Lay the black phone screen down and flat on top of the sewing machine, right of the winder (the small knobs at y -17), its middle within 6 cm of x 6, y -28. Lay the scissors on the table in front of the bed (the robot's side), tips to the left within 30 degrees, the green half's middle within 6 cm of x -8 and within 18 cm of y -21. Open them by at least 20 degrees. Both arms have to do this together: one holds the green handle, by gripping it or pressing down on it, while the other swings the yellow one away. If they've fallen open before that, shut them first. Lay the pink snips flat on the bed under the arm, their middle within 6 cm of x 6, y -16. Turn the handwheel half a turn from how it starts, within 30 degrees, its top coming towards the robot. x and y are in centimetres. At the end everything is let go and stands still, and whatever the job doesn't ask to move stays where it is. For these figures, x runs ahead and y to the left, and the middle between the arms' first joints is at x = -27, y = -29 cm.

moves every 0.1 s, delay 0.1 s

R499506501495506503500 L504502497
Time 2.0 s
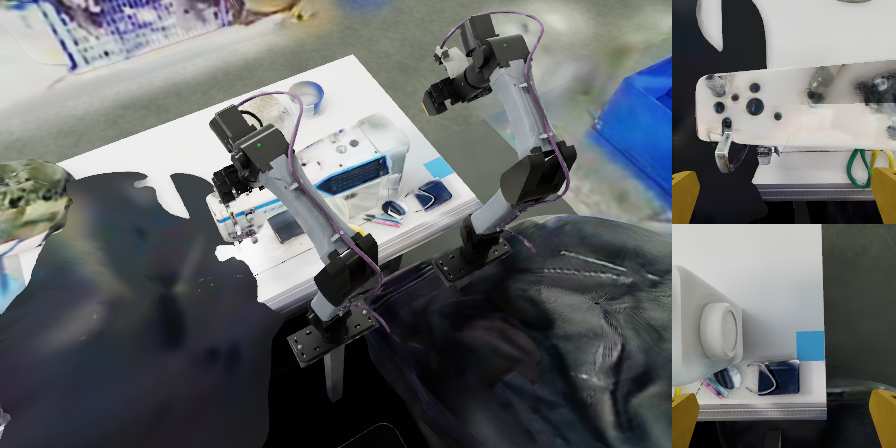C559 R572701459477589540587500550093 L462700396477588540587500550093

R499513502491512505500 L508505495501501500500
R497519503486518508500 L512507491502501501500
R496522503484521510500 L514503490504502502500
R495523502482523511500 L515499491506502504500
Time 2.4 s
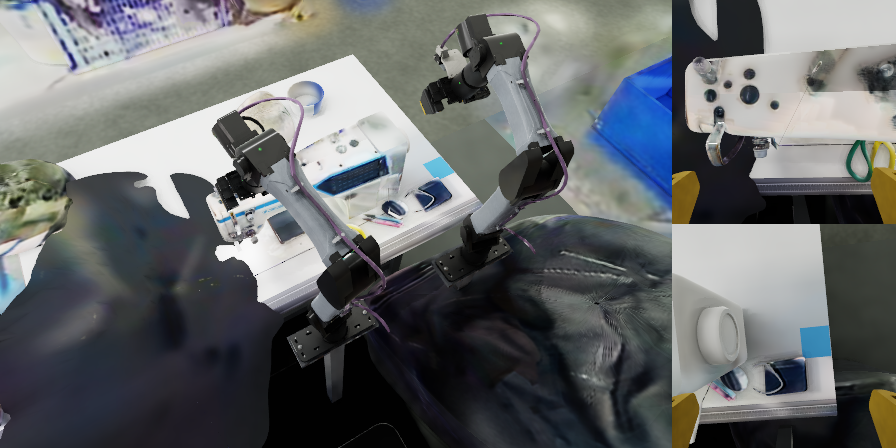C559 R572705461479591535592507539093 L465704393479590539587499550093

R494523500482524512500 L515498493507503504500
R492522500482523512500 L515502494506503503500
R492522499481522512500 L515503494506503503500
R491522500481522512500 L515503495506503503500
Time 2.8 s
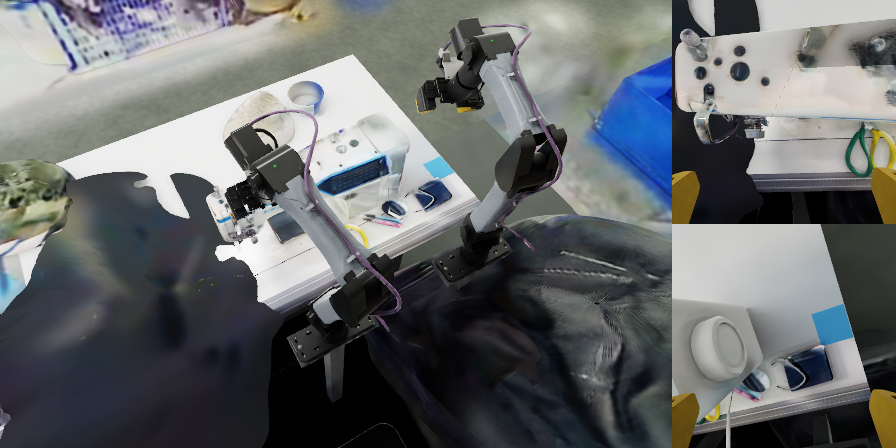C559 R571711462478594525597519516093 L469706389477588542588500548093

R491522499481522511500 L515503495507503503500
R491522498481521511500 L514503495507503503500
R491520499481521511500 L514505495507503503500
R491520499481522511500 L514505496507503502500
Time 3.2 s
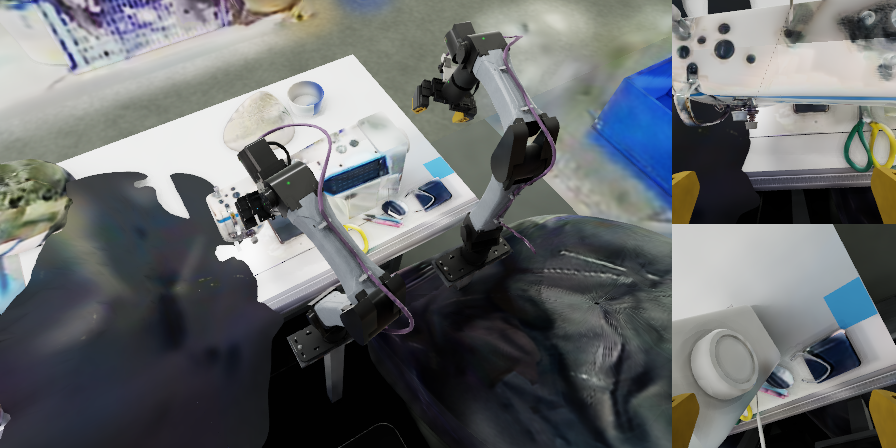C559 R569719464474596514596527490093 L475709385476586545589501546093

R491520499481522511500 L514506497508503502500
R490519498480521511500 L514506498508503502500
R490518499480521511500 L514507499508504502500
R490517498480521510500 L513507499508504502500
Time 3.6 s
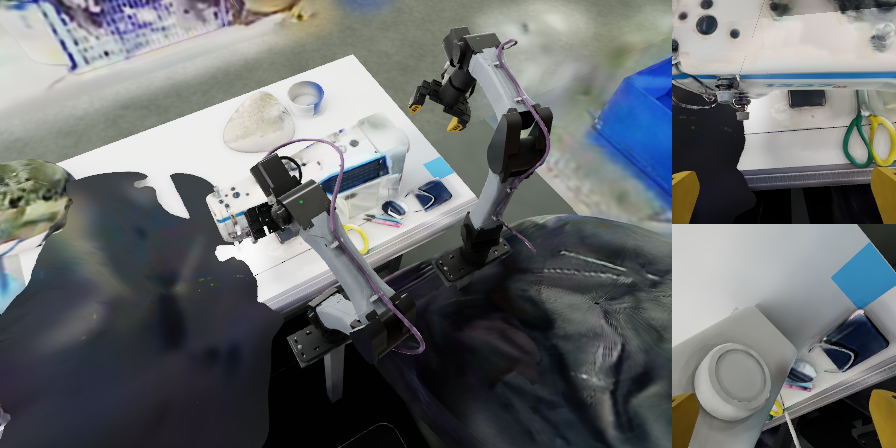C559 R567724465469595505590531470093 L479712383475584549590501544093

R490516498479521510500 L512507500509503502500
R489515496479521510500 L512508500509504502500
R488515495478521511500 L513508501509504502500
R487514494478521511500 L512508501509504502500
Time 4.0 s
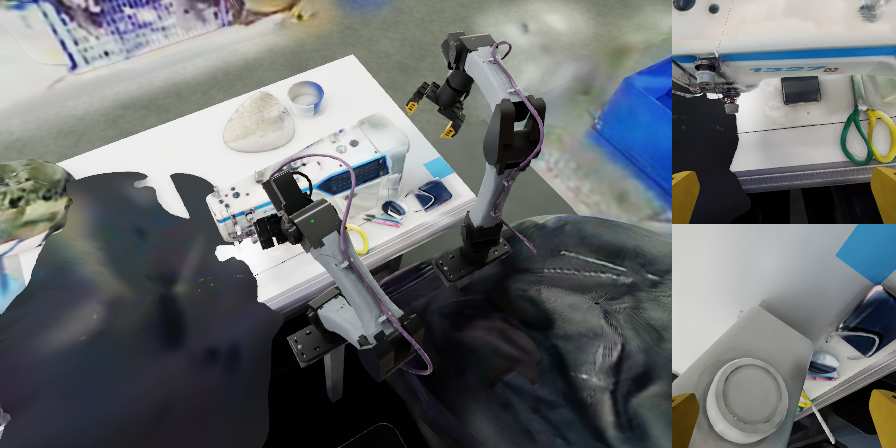C559 R565729466462593496579530447093 L483717380474580554591502541093

R486513493477521511500 L511507502509504502500
R486513492476520510500 L510508502509503501500
R485512492476520510500 L510508503509503501500
R486511491476519509500 L510508503509504502500
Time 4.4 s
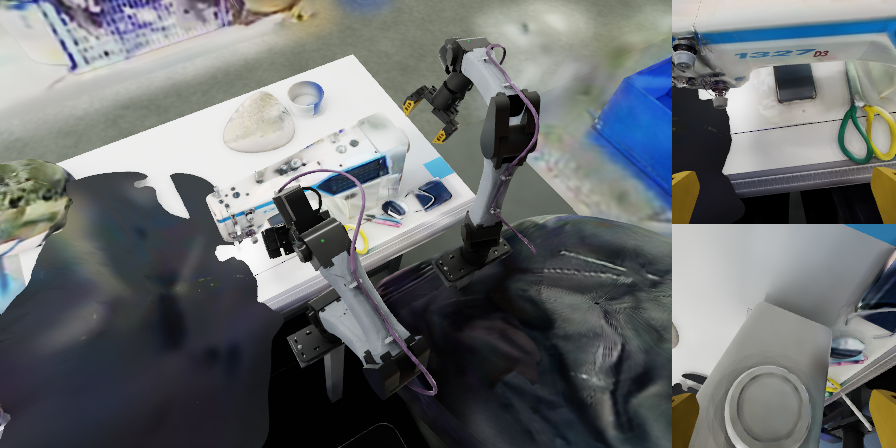C559 R562733466456589489568526431093 L486721378474578557592502540093

R486509490476519509500 L509507503509504502500
R489505491481515507500 L506502504508502501500
R490504490481513507500 L505501505508502501500
R491502490482512507500 L505500506508503501500
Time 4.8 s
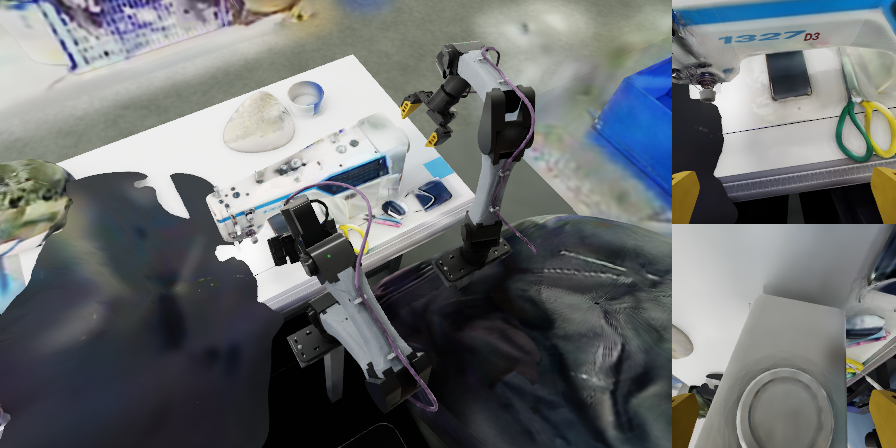C559 R559735466450585484557518420093 L488725377474575560593502538093

R491503490481512507500 L506502505508503501500
R493502490483510506500 L505499505507503501500
R493501489483510505500 L505499505507503501500
R493501488482510505500 L505500505507503501500
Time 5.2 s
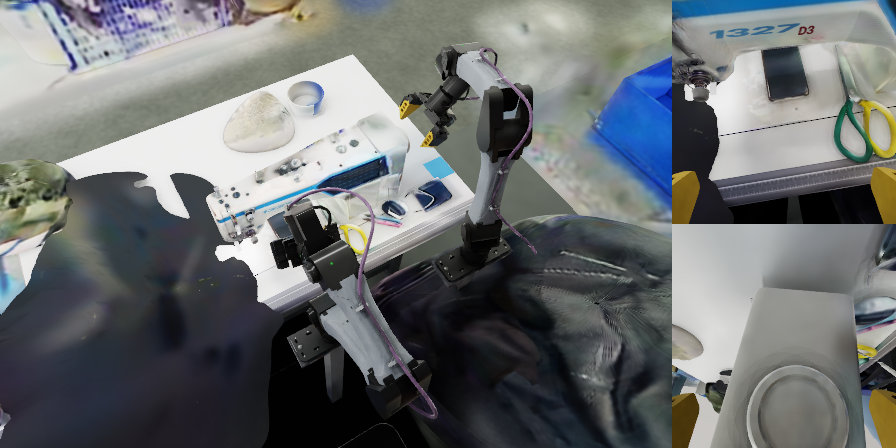C559 R557736466445581481549513414093 L489727377474574563593502537093

R493501488480511506500 L505502505507503501500
R494501488482510505500 L505500505507503501500
R496500487484508505500 L503497506506502501500
R497499487487505504500 L503494507506502501500
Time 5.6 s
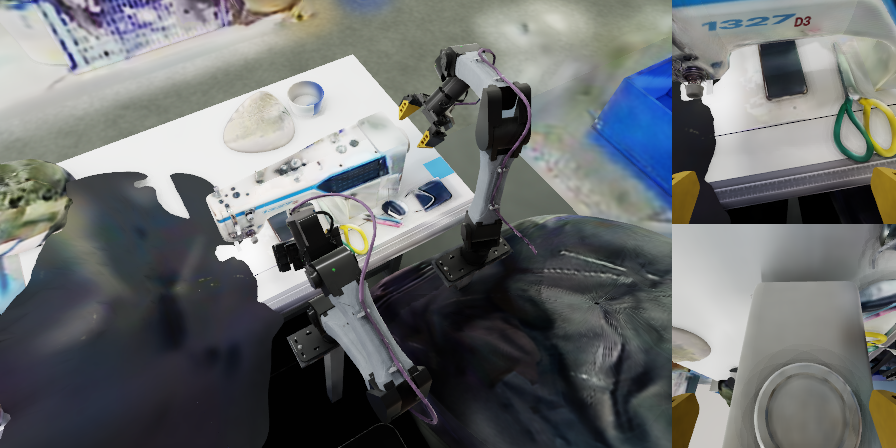C559 R556737466442579479543508410093 L490729376474573564594502535093

R498499488488504503500 L502493507506501500500
R498499488489503503500 L500494506505500501500
R498499488489503503500 L499494505505500501500
R499499488490502502500 L499495504504500501500
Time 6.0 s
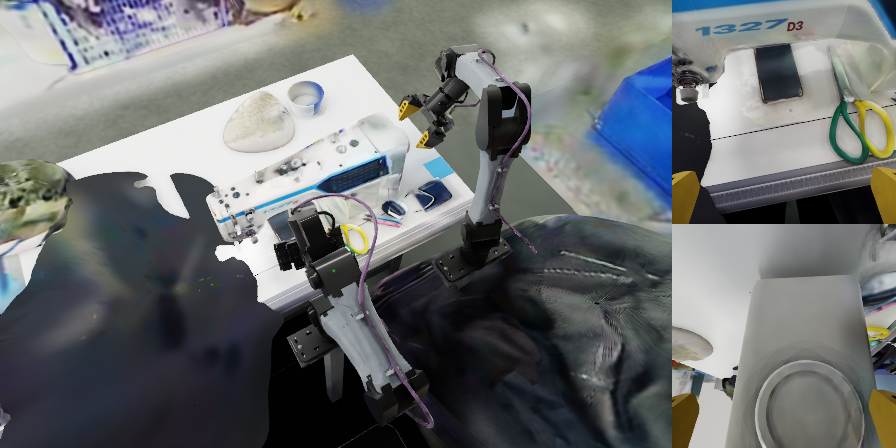C559 R555737465440577478541506409093 L490728377475571566594501534093

R500499490492502501500 L499497503
R500499492494501501500 L500498502
R500499495497500500500
R500500498
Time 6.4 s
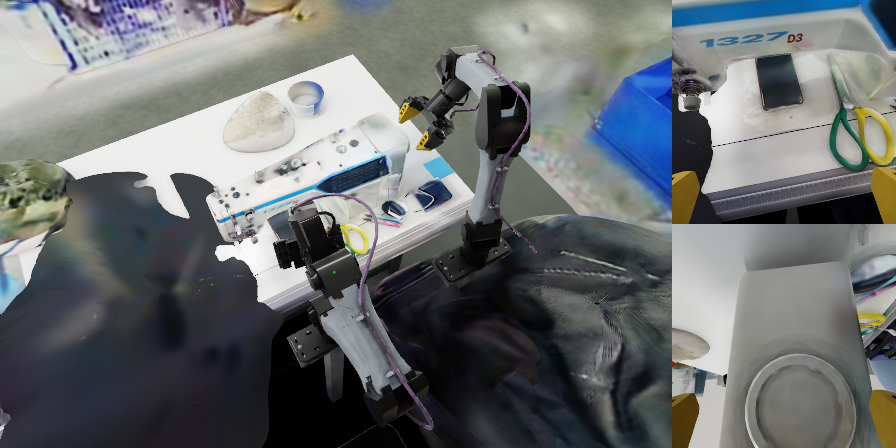C559 R555736463439575473540500408093 L490727378475569568594501534093

hold
hold
hold
hold
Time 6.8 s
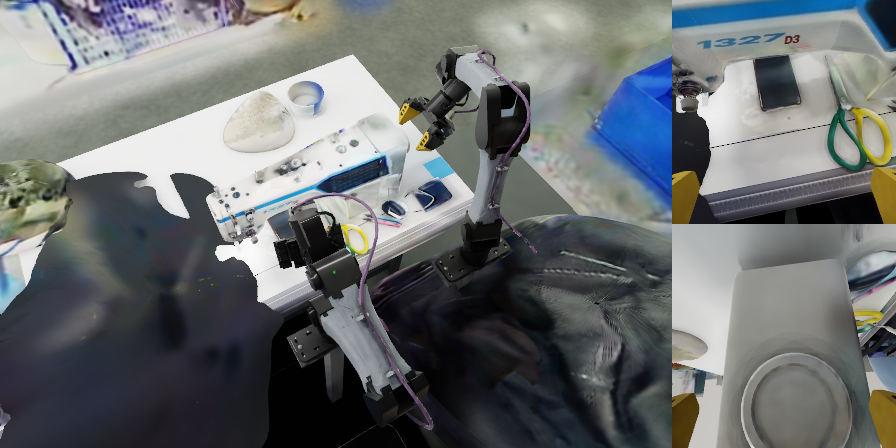C559 R555736462439575473540499408093 L490727378475569568594500534093

hold
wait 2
R490500495501496500500
R481500489501492500500
R476500485501490500500
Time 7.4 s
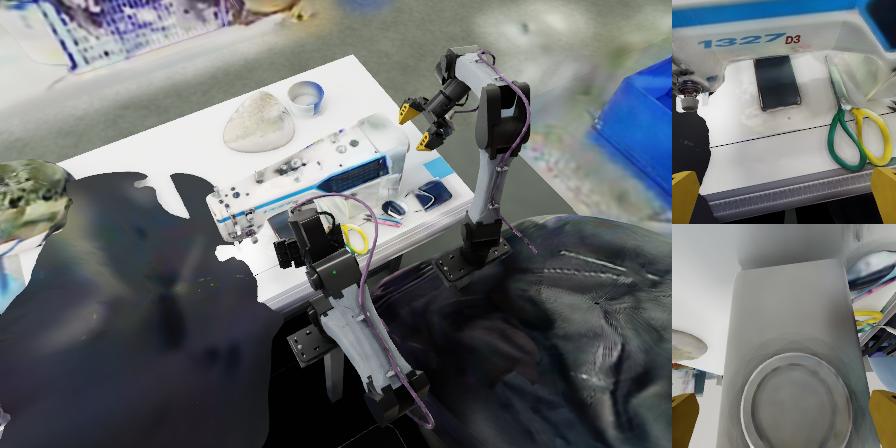C559 R554736461440575472542499409093 L490727378475569568594500534093

R474500483501489500500
R484500490501493500500
R493500496501497500500
R498500500501499500471
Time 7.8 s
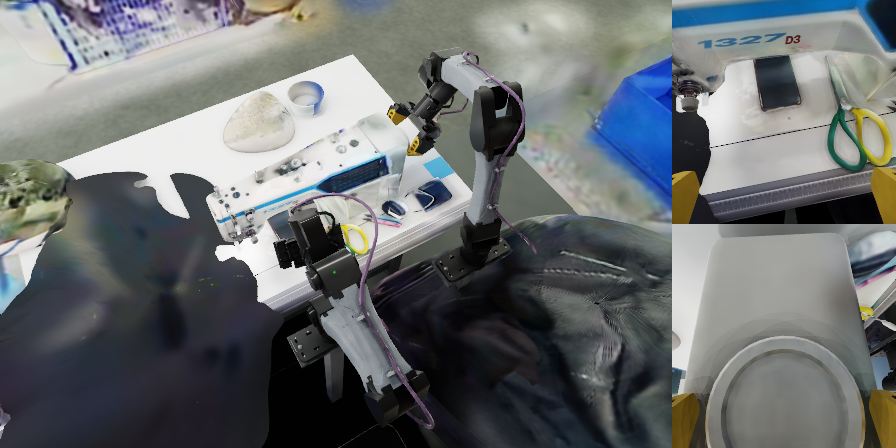C559 R547736457443575466550499414093 L490727378475569568594500534093

R499500500501500500471
R500500501501500500485
R500500501501500500488
R500500501501500500488
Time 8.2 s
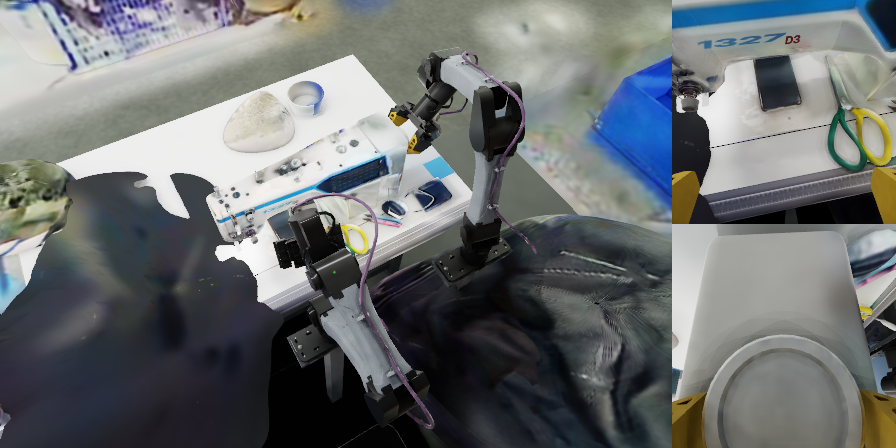C559 R547736457443575466550499414077 L490727378475569568594500534093

R499500501501500500488
R499500502508500504490
R499500502515500508490
R499500503522500512490
R498499503524500513490
R498499503524500513490
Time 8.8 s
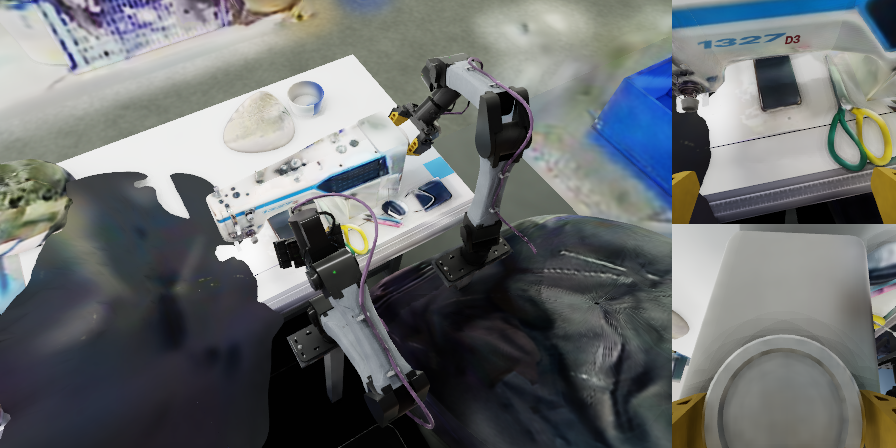C559 R547736457435573479549519415077 L490727378475569568594500534093

R498499502524500513490
R498499502524500513490
R498499503524500513490
R498498503524500513490
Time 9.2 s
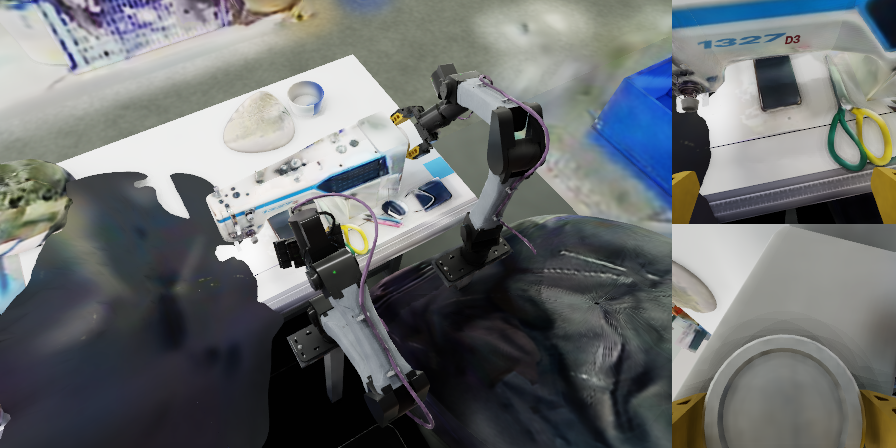C559 R547736458425566496545546423077 L490727378475569568594500534093

R498498503524500513490
R498498502524500513490
R498498502525500513490
R498497502525500513490
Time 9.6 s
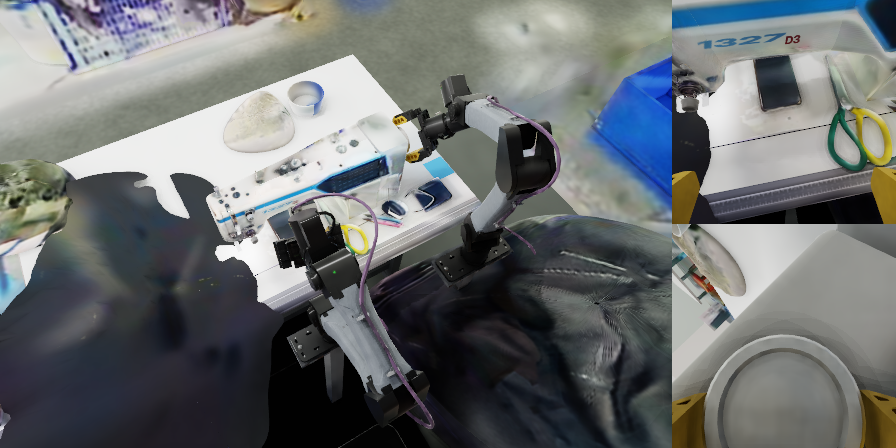C559 R546736458416552513535572440077 L490727378475569568594500534093

R498497502525500513490
R499497503524500513490
R499497503524501513490
R499496503524501513490
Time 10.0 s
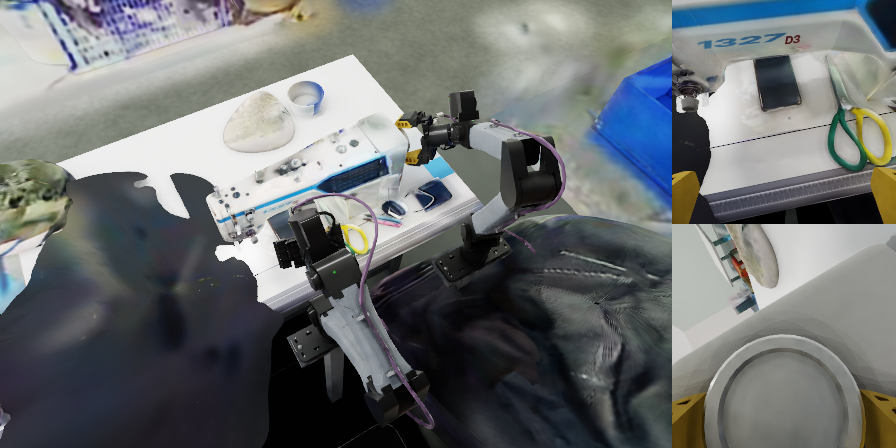C559 R546736458410538523526586457077 L490727378475569568594500534093

R499496502524500513490
R499496503522501512490
R499496502521501512490
R499496502520501511490
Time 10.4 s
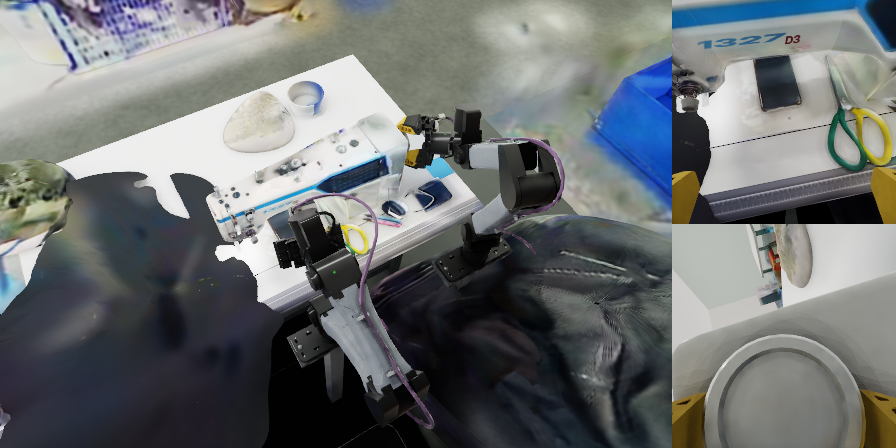C559 R546735458406520529514596477077 L490727378475569568594500534093

R500496502518501510490
R500495502517501509490
R500495502516502509490
R500495502511502506517
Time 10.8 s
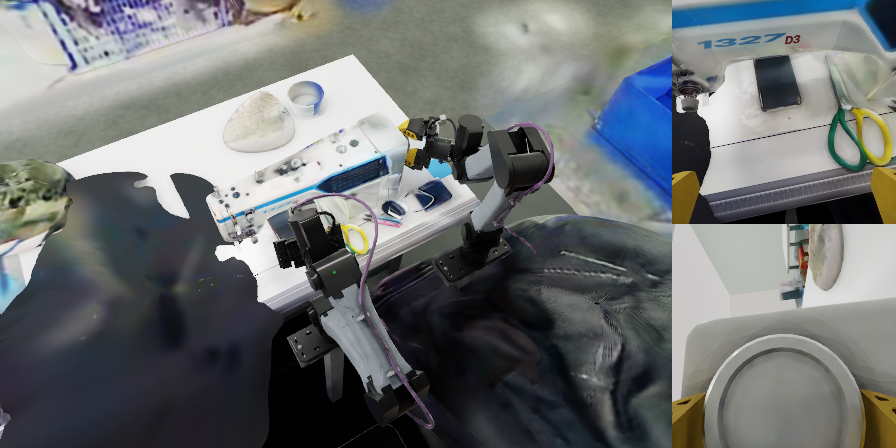C559 R546735458405505530504600494077 L490727378475569568594500534093

R500495502507502504517
R500496501503502502513
R500489502507502502500
R500489502507502501500
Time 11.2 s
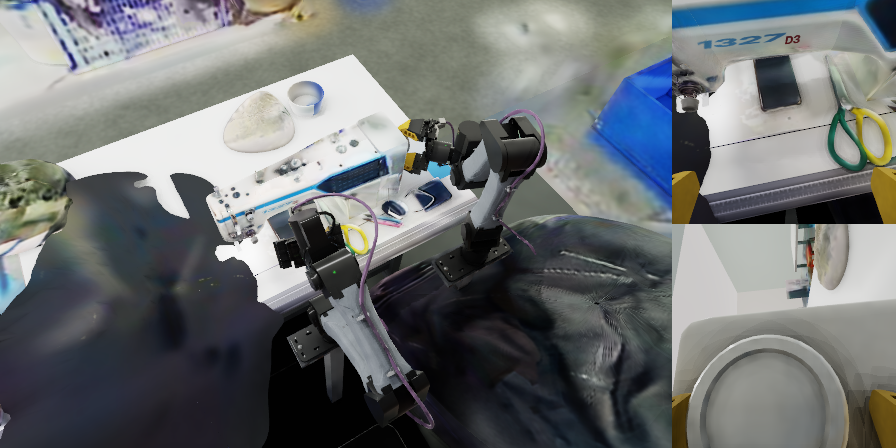C559 R546737458405504530502600492093 L490727378475569568594500534093

R500489502508503501500
R507489507508505501500
R514490512508508501500
R524491518507511500500 L494505504501496501500
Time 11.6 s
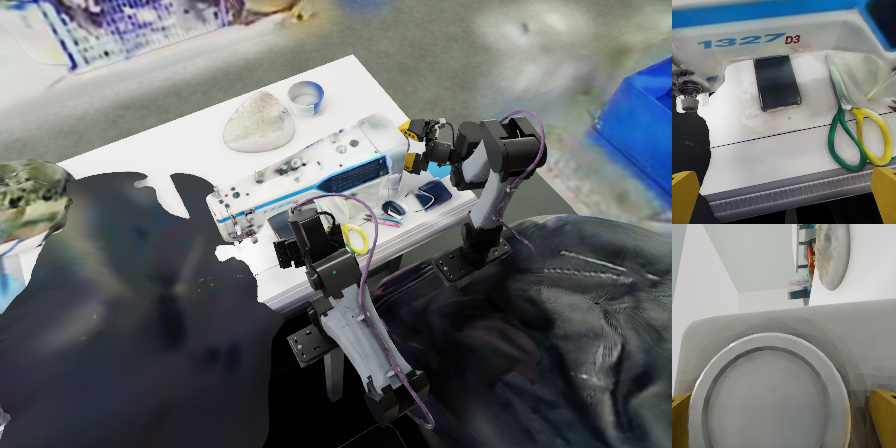C559 R547736459405503532501600495093 L490727378475569568594500534093

R531492522505514500500 L487510509502491502500
R525501523497512498500 L484516513503489503500
R515509522489508496500 L483516518505488504500
R507512521485505495500 L483512520508487505500
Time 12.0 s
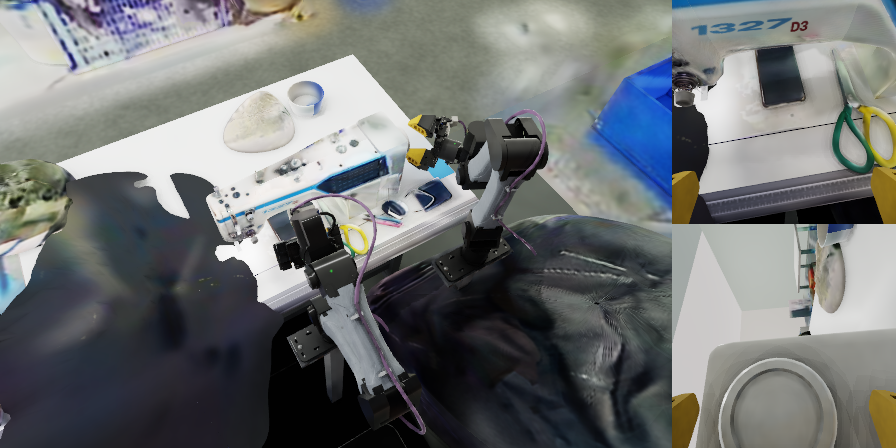C559 R554738464409506541501599488093 L489734380473571565593501537093

R506507523486505494500 L483509522510486506500
R506505521486505493500 L484508523511485506500
R505506518484504493500 L484508523511485506500
R504506515483504492500 L485508524512485506500
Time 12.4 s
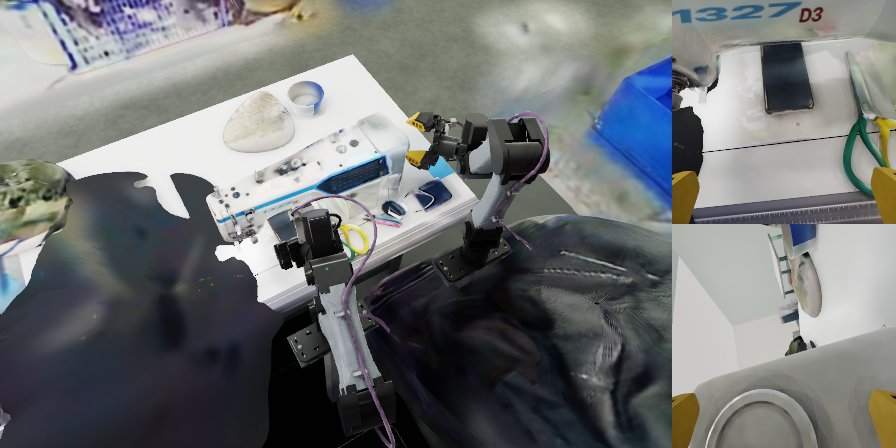C559 R554742469411518542505595470093 L487740385466567566590503543093

R503507512482503492500 L486509524512484505500
R503506509482503491500 L489510523512485505500
R503504507482502491500 L490509523512485505500
R502502504481501490500 L491508522513485505500
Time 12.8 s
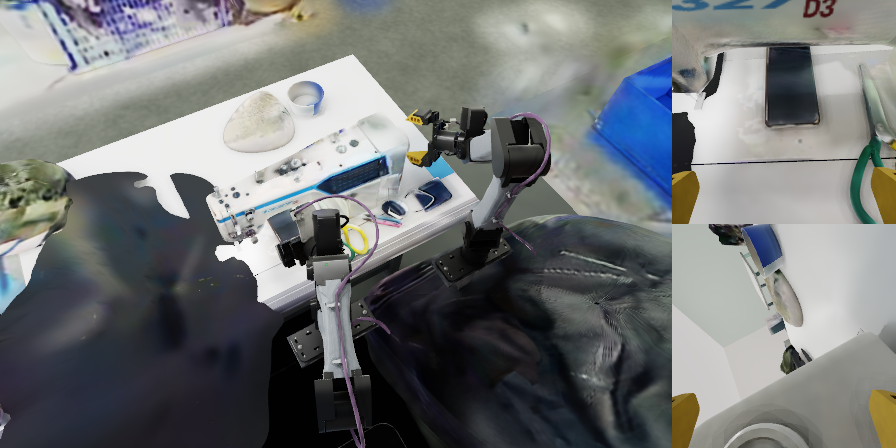C559 R555746472414533539510586450093 L486746390458563565586505551093

R501500502481500490500 L492507521514485504500
R502500499480500490500 L494507520515486504500
R503501496479499489500 L495506520515486504500
R504502493477499489500 L496505519515487504500
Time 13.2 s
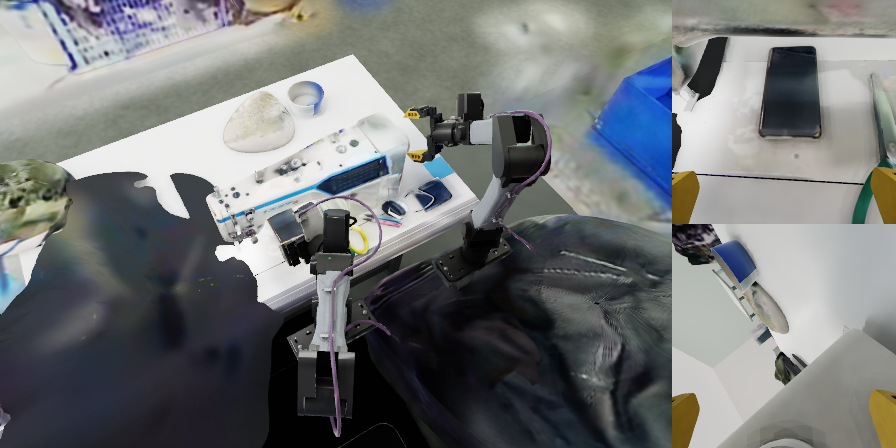C559 R556746474419549531518572433093 L487753396450558564581505558093

R505503491475498489500 L496504519516487503500
R505502487474498489500 L496504518516488503500
R506500485473498489500 L496504517516489502500
R506496483473497489500 L496505516515491502500
